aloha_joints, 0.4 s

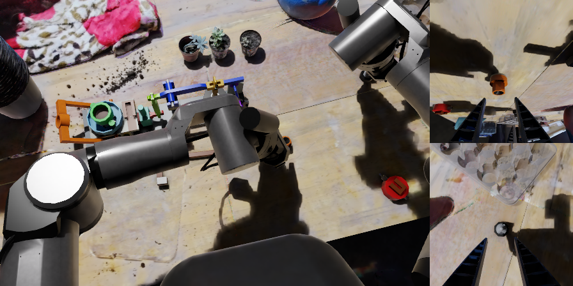R joints -64 -64 53 -70 -50 85 0, 499 -466 76, 20 -46 -87, -92 -40 0, 41. L joints -90 17 -78 -80 76 49 -99, 371 -212 60, 13 -49 -86, 97 24 1, 43. Camera 144 -7 841, 30 -6 -95, -21 -98 0
[-1.568, 0.299, -1.362, -1.392, 1.329, 0.864, -1.724, 0.43, -1.118, -1.108, 0.919, -1.218, -0.866, 1.483, -0.008, 0.41]

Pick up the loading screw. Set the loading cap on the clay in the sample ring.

[-1.530, 0.243, -1.364, -1.279, 1.385, 0.831, -1.570, 0.42, -1.111, -1.037, 0.936, -1.061, -0.839, 1.409, -0.019, 0.41]
